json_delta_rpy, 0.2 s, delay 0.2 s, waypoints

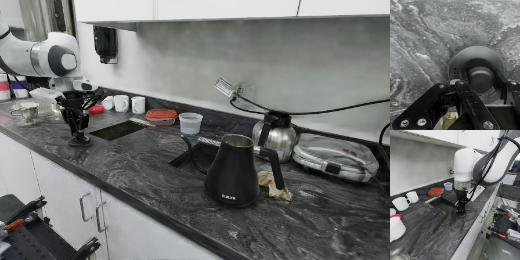R 390 241 43, 0 1 -100, -2 100 1, 37. Camera 13 -492 352, 81 47 -35, 52 -85 6

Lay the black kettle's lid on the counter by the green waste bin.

{"arm": {"position": {"x": 1.6, "y": 4.1, "z": -2.1}, "rotation": {"roll": -0.9, "pitch": -0.4, "yaw": -0.4}, "grip": 0.00}}
